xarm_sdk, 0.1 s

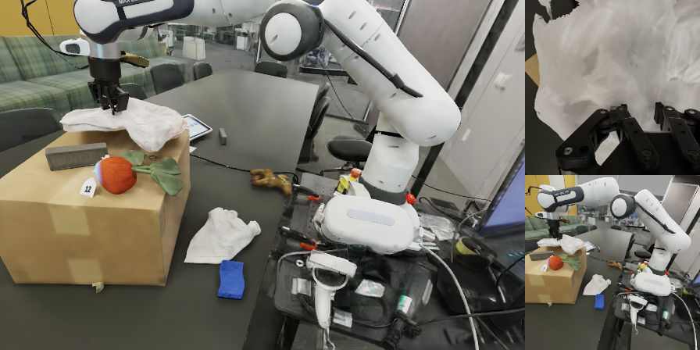R 789 45 331, 1 0 -100, -98 18 -1, 32. Camera 192 656 651, 16 -84 -52, -95 -27 15
arm.set_servo_cartesian([788.8, 45.4, 331.3, -179.4, 0.1, -100.4])
arm.set_gripper_position(324)

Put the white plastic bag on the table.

arm.set_servo_cartesian([769.1, 60.7, 416.6, -180.0, -0.2, -109.3])
arm.set_gripper_position(0)
